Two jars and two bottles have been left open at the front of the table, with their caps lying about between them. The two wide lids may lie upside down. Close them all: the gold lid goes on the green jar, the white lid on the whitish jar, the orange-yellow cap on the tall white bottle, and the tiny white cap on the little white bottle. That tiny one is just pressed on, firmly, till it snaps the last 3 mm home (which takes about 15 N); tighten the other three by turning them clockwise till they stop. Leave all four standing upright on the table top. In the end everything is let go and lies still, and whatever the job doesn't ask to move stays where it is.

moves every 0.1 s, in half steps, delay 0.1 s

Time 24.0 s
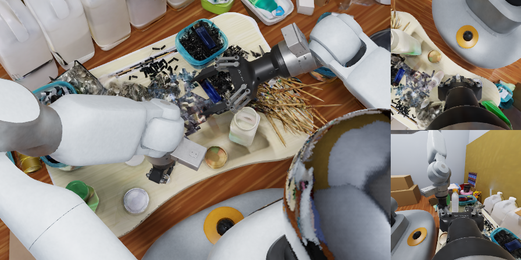C568 R507766372411538475473499596074e638750327 L492813343500600500459500409016e439667312

L500432504
L505404527501488498490
L510396538500478496490
L512396557501474494490
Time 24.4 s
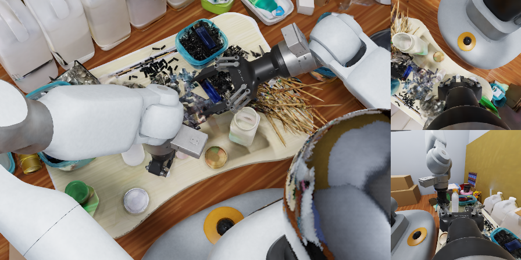C568 R507766372411538475473499596074e638750327 L493796346502600498467499406016e438660308

L513398564502470492490
L512422575502466492490
L512446575502464492490
L506474547502480496490
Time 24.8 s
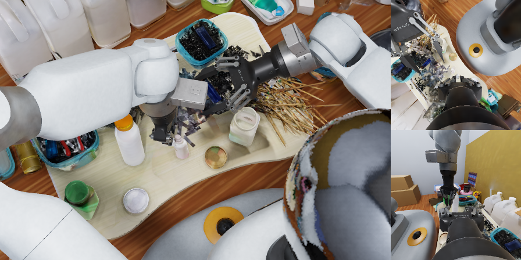C568 R507766372411538475473499596074e638750327 L496780358509600499491499400016e437655305

L503494517e508494506
hold
hold
hold
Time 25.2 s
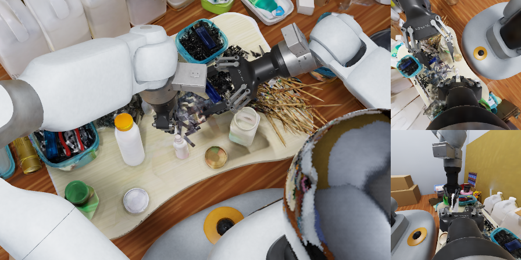C568 R507766372411538475473499596074e638750327 L497780360509600499493500400016e438654306

hold
L504502500
L509512500
L510516498
L509516495e515494514
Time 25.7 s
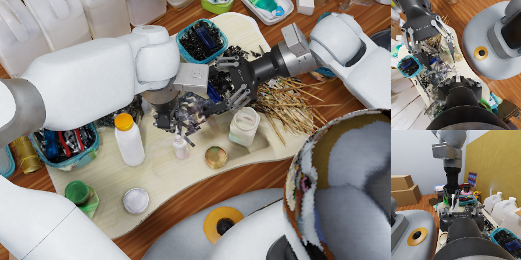C568 R507766372411538475473499596074e638750327 L498781361509600500492500400016e439654307

L506518496e517492515
L498520499
L498522499
L502520496
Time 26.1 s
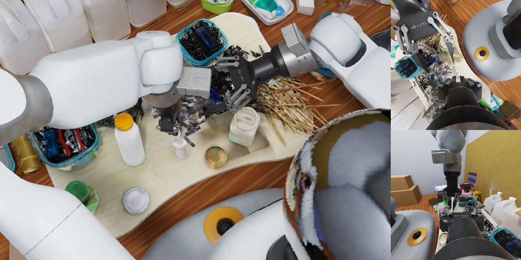C568 R507766372411538475473499596074e638750327 L498785361509600500493500400016e441655309

L504520497
L503522499e512502512
L502518496e513498511
L499514497
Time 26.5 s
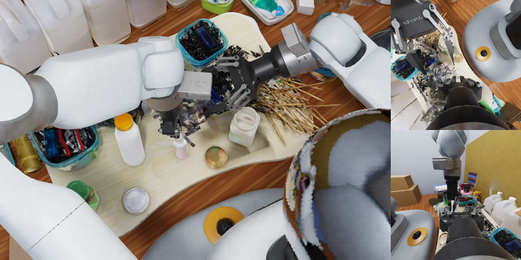C568 R507766372411538475473499596074e638750327 L499788360509600499493500400016e442656311

L500514500
L501518498
L502520496
L501520498
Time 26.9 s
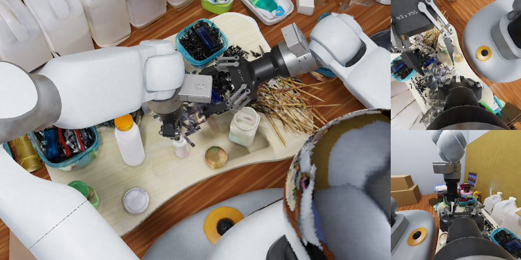C568 R507766372411538475473499596074e638750327 L499791361509600500493500400016e442657312

L501518498
L502518496
L501516494
L502518492
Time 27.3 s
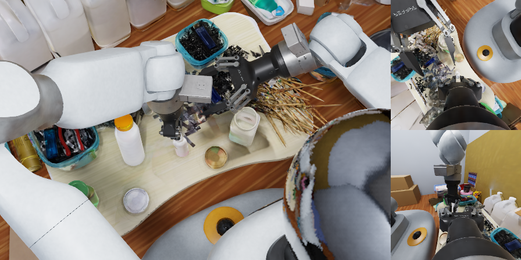C568 R507766372411538475473499596074e638750327 L499792361509600500493501400016e443658312

L502518492
L500516491
L501514489
L501514489
L500514491
L500514491
L500514491
L501514489
L501514489
L500500500
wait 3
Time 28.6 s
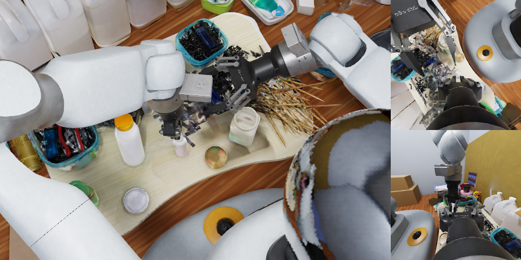C568 R507766372411538475473499596074e638750327 L499792362509600500493500400016e443658313

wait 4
L501498498
L498494499
L498488499
L500482500
L500486500
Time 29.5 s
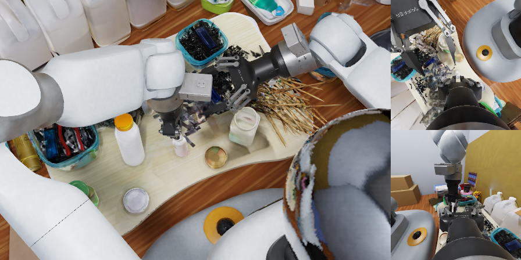C568 R507766372411538475473499596074e638750327 L499790361508600499492500400016e443657312

L499492502
hold
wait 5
L503506499
L503512499
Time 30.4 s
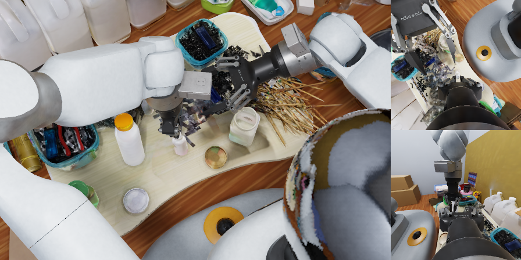C568 R507766372411538475473499596074e638750327 L499789362509600500493500400016e443656312

L503514499503500499490
L501514498
L500510496500500500521
L499506497497498501521
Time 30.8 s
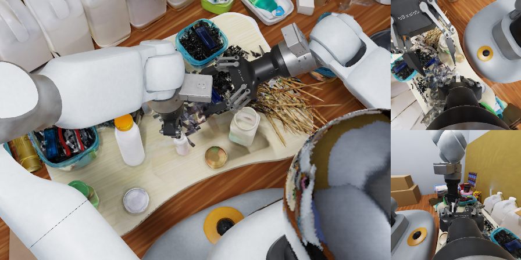C568 R507766372411538475473499596074e638750327 L500791362510600501493502400018e442657312

L498504499499498502517
L498504499500500500506
L501504498
L499504497
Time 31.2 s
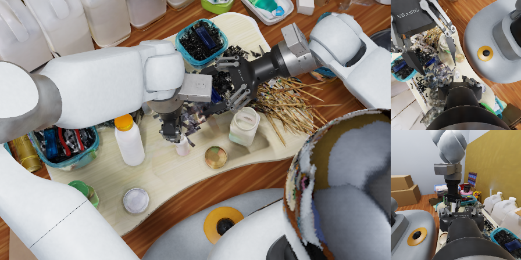C568 R507766372411538475473499596074e638750327 L499791362509600501493501400036e442657312

L499504497
hold
R501496494513502509500 L495474497
R504490488528504516500 L493446496
R505494480530504517500 L489454472501496503500
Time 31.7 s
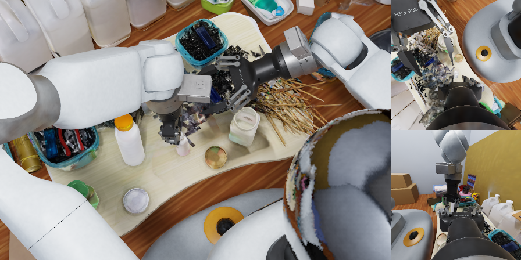C568 R507765371408534482475485596074e641750322 L498786360509600500494501400036e441655309

R505494480529504514500 L487478445503494504500
R505496485520502510500 L490492439e493468474
R504494484519502512500 L487502440499496502540e501466480
R504494488525504512500 L477508439499494506540
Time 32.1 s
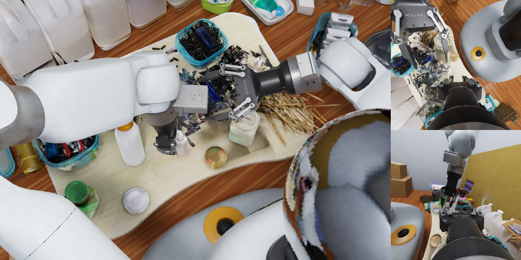C568 R508763369405529488479468592074e644751314 L496784351507600502497502400047e438650304

R505496485520502510500 L480512437497494505529
R504492487519502512500 L477520444498494504511
R504492488524504514500 L469530446499492502500e501484489
R504496487521504512500 L470530452499492502500e512478499
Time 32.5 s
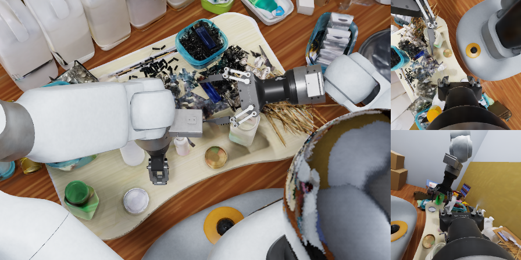C568 R508762367402521495485451586074e646751307 L491789339505600501503501400076e437648301

R507494486519502512500 L461534461499496506500
R506492487523500512500 L460544469500494504500
R505494489522498511500 L463544471498494504500
R505492489522496511500 L461548474496494503500e511508519
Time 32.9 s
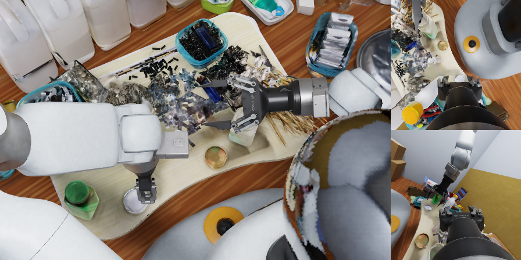C568 R509760365401514497489437577074e646751301 L483797333502600501507501400076e437649301

R508494493523496512500 L460554482499494502500e514510525
R508494493520498510500 L456548485500494504500
R508494493523496512500 L477526488
R510490489532494516500 L495508497
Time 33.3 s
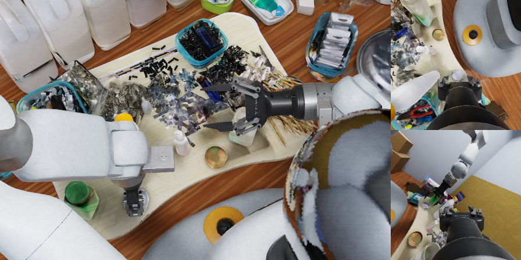C568 R511758362400506495493423563074e647751300 L477805330500600501511501401076e438651304

R512492493532494516500 Le522486515
R512490493532494516500 Le527482518
R516496486531488513500e607358667 L495496502
R520500474533482514500e574358671 L496498503
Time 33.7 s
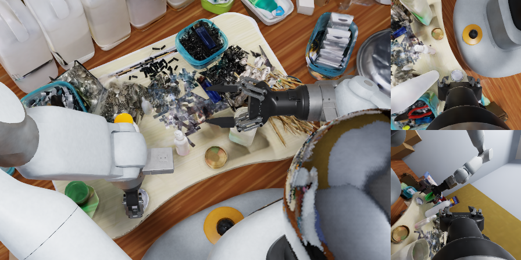C568 R512754363400494493502410544074e653742311 L477805330500600501511501401076e440650305

R527500473534478517500e535374658
R529498478533476519500e505400634
R526498488529478514500e488434601
R518500495522484509500 Le515490510
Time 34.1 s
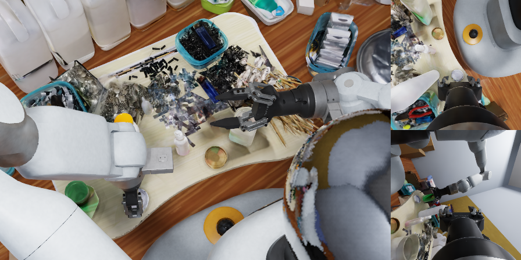C568 R517752358405484475511403522074e658723336 L477805330500600501511501401076e440649306

R512496499518488509500 Le515492510
R506498501508492506500e489484530
R505498498506494505500e489486526
R509496495511492505500
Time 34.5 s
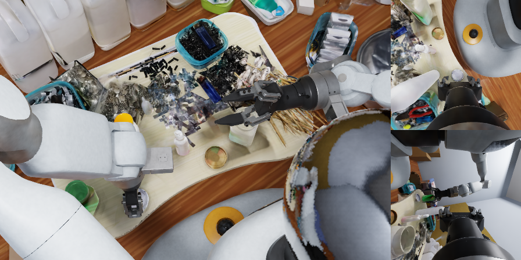C568 R518751357407481468515402516074e655721342 L477805330500600501511501401076e441649306

R512496499514490507500
R510494498513490509500
R506494501508494506500e488486525
R503496504e494480521
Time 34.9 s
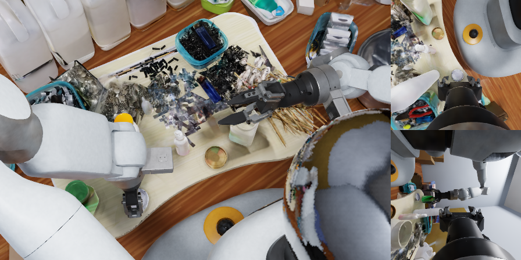C568 R520750357410479461519402509074e654720345 L476805330500600501511501401076e442649307

hold
hold
hold
hold
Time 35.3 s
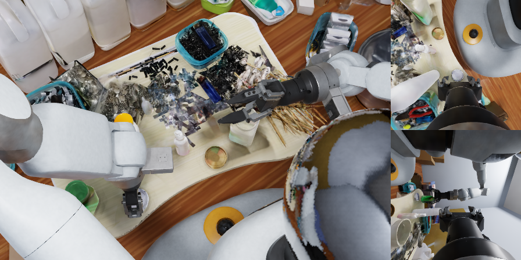C568 R521750357410479461519402508074e653719347 L476806331500600502511502401076e442650307

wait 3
L498516499
L496532500
L496536494497500501500
Re496482516 L498530495
Re495476520 L499522497
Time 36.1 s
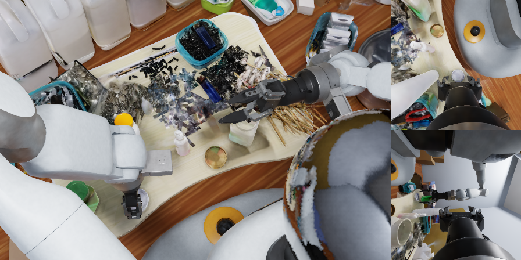C568 R521750357410479461520402509074e653718347 L476811331500600501511501401076e442653309

R499502497 L499518497
R500500500 L499510497498502499460
L499506497498502499460
L499502497500500500460
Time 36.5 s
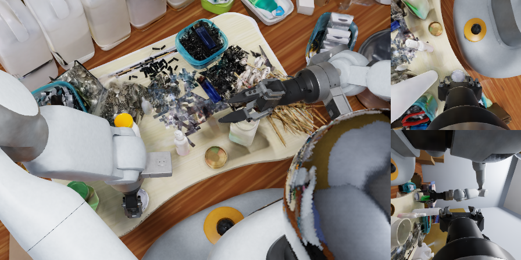C568 R521750357411479460519402509074e653716349 L476813331500600501510501401056e442655310

L501502498500500500460
L501502498500500500460
L499502497500500500460
L504472500
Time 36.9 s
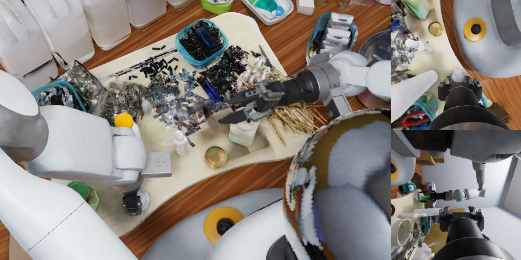C568 R521750357411479460519402508074e652715350 L476812330500600500510500401056e442653309

L508442502499500497490
Re496484513 L508444506e492458467
Re496480516 L519448516504498493490e485466463
L535444520504496487490
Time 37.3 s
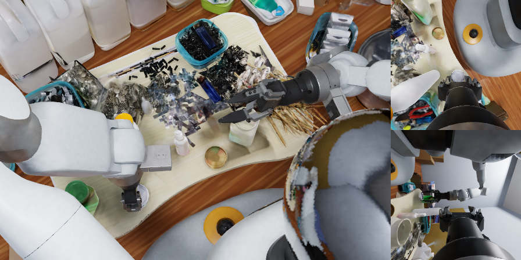C568 R521750357411479460519402508074e652714351 L477803331502600500511500401056e441647305

L540436527506496483490
L527456518505498489490
L527458518506498487490
Re494480517 L538448519504498482490
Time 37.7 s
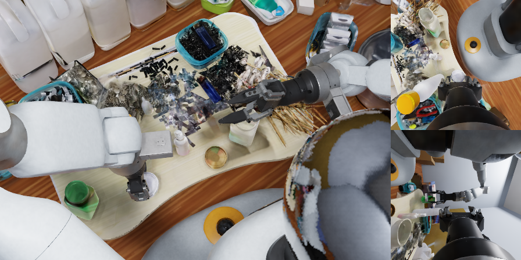C568 R521750357411479460519402508074e652713352 L484794335513599504513502401056e438642297

Re493478519 L537442525505496480490
L533448523509494473490
L530454520511492465490
L525458517509492464490
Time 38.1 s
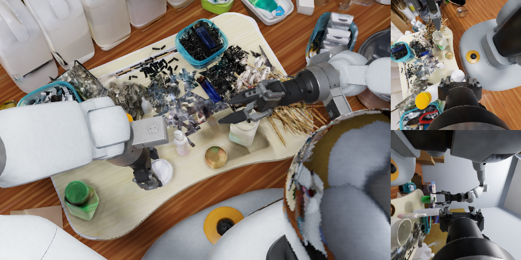C568 R521750357411479460519402508074e651711354 L492783339532594509517504402056e432642287

L522458518511492465490
Re493482514 L523456520511492463490e451542429
Re492482516 L522456518510490462490e453548432
L525456521510490462490
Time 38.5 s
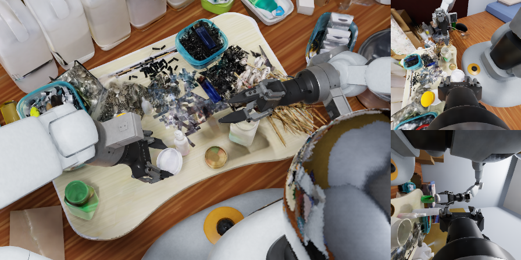C568 R521750357410479460519402508074e650710355 L497774342555581518524506403056e423648274

L526456520510492462490
L526456520510492462490
L528456520510492462490
Re494486513 L528454520510492462490
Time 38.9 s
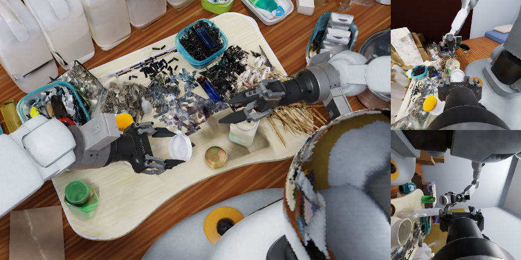C568 R521750357410479461519402508074e650709356 L504763347576558528531505405056e417658266

Re493484514 L527452522510492462490
L523456520508492466490
L521464517507494472490e488542488
L517472511506494479490e490538488
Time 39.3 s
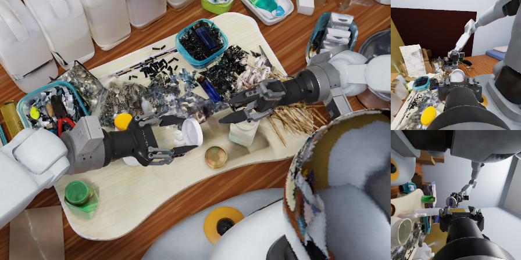C568 R521750357410479460519402508074e649707357 L509755351586538535537502407056e415665263

L510482507504496487490
L508486506504498488490
Re495486511 L510482507504498488490
Re494486513 L508486506501498489490
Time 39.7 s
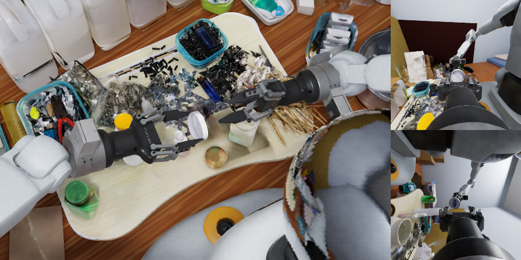C568 R521750357410479461519402509074e649707357 L511752352588531537539501408056e414669262

L508486506503498490490e495524491
L506488505502498492490e495528488
L507488504502498492490
L506488505504498493490
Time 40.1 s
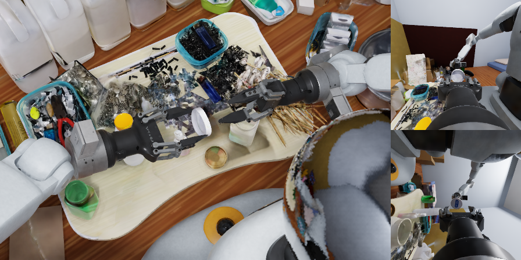C568 R521750357410479460519402508074e648706358 L512749353589524539540500408056e413673262

L506488505503498490490
L503492504501500494490
Re494490508 Le496516489
Re494490508 L502496501e497514487
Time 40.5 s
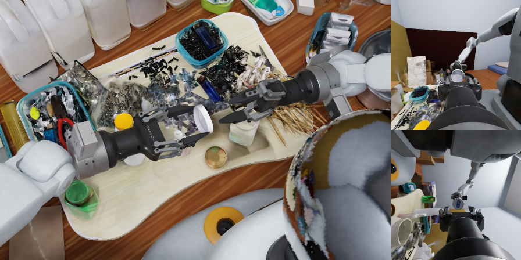C568 R521750357410479461519402509074e648705359 L513748353590521539540499408056e413674261

L499496502
hold
hold
hold
R482496491
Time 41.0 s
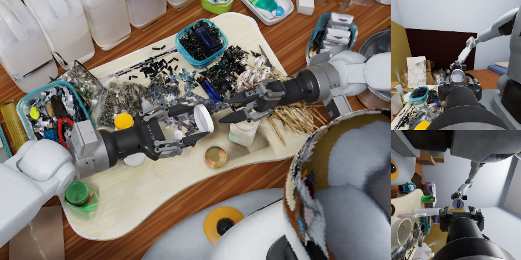C568 R521750357410479461519402508074e647705360 L513748353590521539540499408056e413676261

R463492484
R458490477
R461488479
R471490486 Le497514487
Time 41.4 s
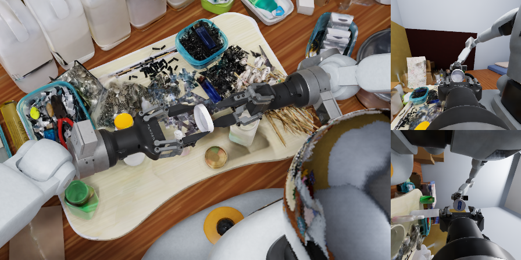C568 R513749354410480461519402509074e645706361 L513748353590521539540499408056e412676260

R480492490 Le498516486
R488496496
R493496496
R495498497499502502460
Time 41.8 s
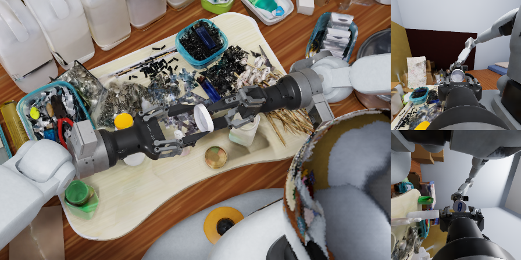C568 R511748352410479461519402509074e644706362 L513748353590521539540499408056e412677259

R496498498499502502460
R499500497500500500460e495492506
R499500497500500500460e495492506
R499500497500500500460
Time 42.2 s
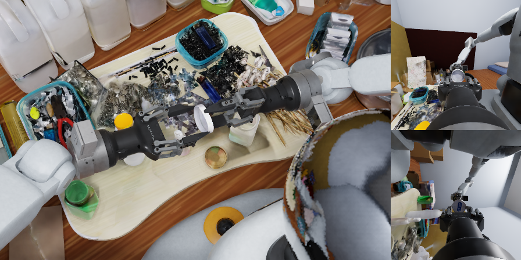C568 R510748353410479462520402508056e644706362 L513748353590521539540499408056e412678259

R499500497500500500460
L500500500500500500522
L500500500500500500522
L502498501500500500518
